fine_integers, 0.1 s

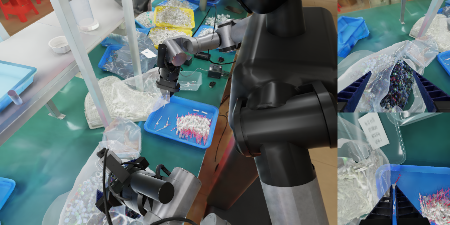R 372 -185 51, 11 1 -99, -99 -9 -11, 8. L 337 329 234, 77 -20 -61, -27 -96 -2, 103. Camera 99 483 819, 23 -59 -77, -93 -36 0
37239,-18493,5050,-22602,20614,-1116,803,33749,32896,23446,27059,-3856,13400,10340

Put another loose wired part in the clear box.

36336,-21837,8575,-20806,22475,-1053,0,33749,32896,23446,27059,-3856,13400,10340
